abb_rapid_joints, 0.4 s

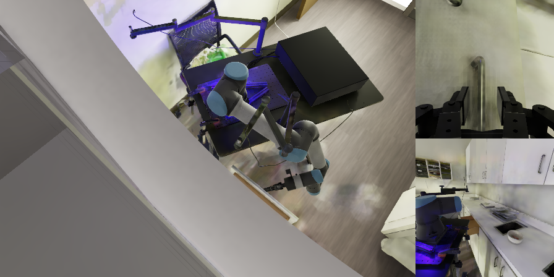R joints -232 -195 -44 84 -52 59, -19 488 73, 92 -19 -35, -38 -18 -91, 28. Camera 447 748 1608, -16 -40 -90, -93 37 0
MoveAbsJ [-232.1,-194.9,-43.9,84.5,-52.3,59.0], vmax, fine, tool0;
g_MoveTo 28.2;

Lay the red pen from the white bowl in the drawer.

MoveAbsJ [-230.2,-194.8,-40.2,80.0,-53.9,60.0], vmax, fine, tool0;
